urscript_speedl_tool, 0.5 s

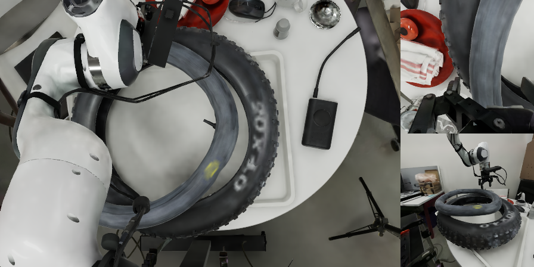R -199 832 303, 7 99 13, -31 15 -94, 83. Camera 1045, -9 99 9, 100 9 0

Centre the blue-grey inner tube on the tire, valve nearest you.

speedl(in_tool([0.001, 0.002, 0.092, -0.01, -0.01, 0.00]), a=5)
rq_move(0)
